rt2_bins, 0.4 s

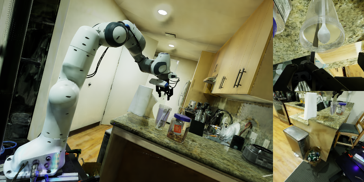R 714 3 243, 51 4 -86, -7 100 0, 76. Camera -222 -663 330, 69 72 -8, 71 -64 29

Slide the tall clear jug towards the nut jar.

0 128 128 127 128 128 129 0
